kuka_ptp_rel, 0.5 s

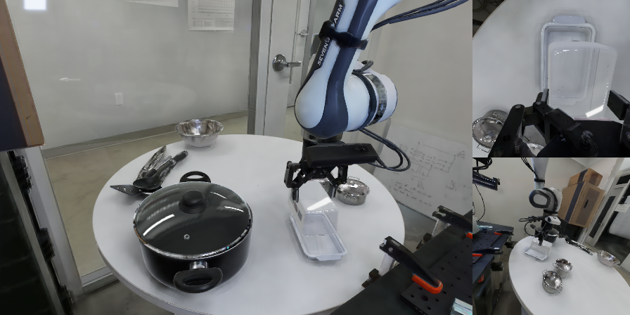R joints 25 23 -13 -149 20 169 21, 415 50 102, -2 -1 -100, 46 89 -2, 78. Camera 33 541 504, 74 -51 -44, -56 -83 2

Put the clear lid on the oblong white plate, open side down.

PTP_REL {A1 -4.24, A2 2.82, A3 4.72, A4 -0.69, A5 2.00, A6 3.53, A7 -1.79}
GRIP(38.7)
